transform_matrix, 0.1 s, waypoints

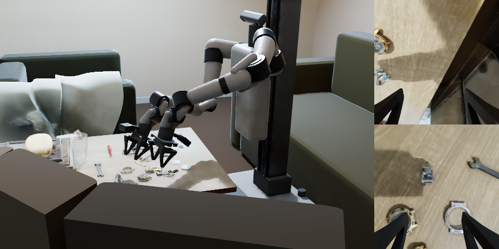R 564 71 89, 53 22 -82, 40 -92 2, 61. L 501 235 122, 30 4 -95, -16 99 -1, 69. Camera 943 1685 819, -34 -88 -34, -93 36 0
right matrix: 0.746 0.400 0.533 0.564 0.336 -0.916 0.218 0.071 0.575 0.017 -0.818 0.089; gripper: 0.061
left matrix: -0.940 -0.162 0.300 0.501 -0.159 0.987 0.036 0.235 -0.302 -0.014 -0.953 0.122; gripper: 0.069

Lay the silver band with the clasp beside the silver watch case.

right matrix: 0.742 0.411 0.530 0.559 0.338 -0.912 0.234 0.070 0.579 0.006 -0.815 0.093; gripper: 0.062
left matrix: -0.939 -0.163 0.303 0.504 -0.156 0.987 0.049 0.236 -0.307 -0.001 -0.952 0.132; gripper: 0.070
